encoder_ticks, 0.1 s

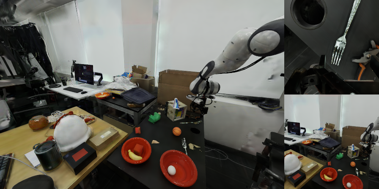R joints -10 62 -22 -91 34 145 63, 571 -331 91, -1 1 -100, 92 -40 -1, 78. Camera 322 527 563, 70 -61 -36, -66 -76 1
1940,2749,1795,1017,2439,3699,2760,78

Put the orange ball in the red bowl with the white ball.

1985,2670,1817,875,2433,3783,2659,78
